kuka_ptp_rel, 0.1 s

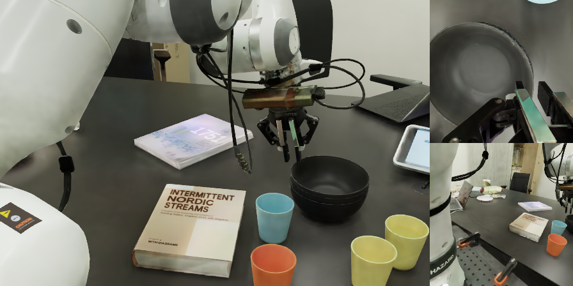R joints -3 50 -2 -73 -13 125 0, 750 -94 129, 1 -19 -98, -6 98 -20, 23. Camera -198 -314 621, 83 35 -43, 39 -92 0

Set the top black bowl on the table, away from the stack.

PTP_REL {A1 0.16, A2 1.57, A3 -0.05, A4 1.87, A5 -0.01, A6 -0.32, A7 0.12}
GRIP(23.1)
